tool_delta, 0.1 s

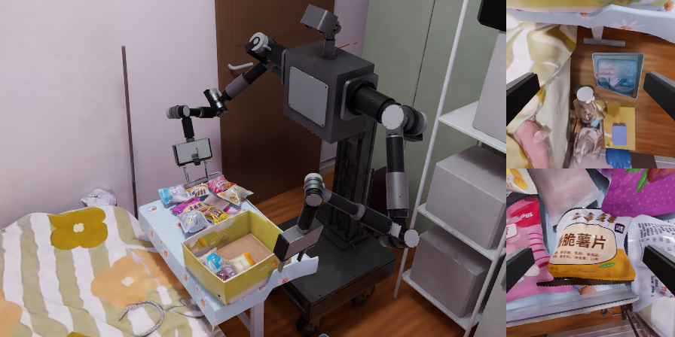R -238 1228 1720, 16 91 -38, -91 -1 -41, 81. L 117 1128 1115, -18 98 11, 77 7 63, 76. Camera 1316, 0 56 83, 100 0 0

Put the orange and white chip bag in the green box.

R498498522500499500494 L504500502500501500499
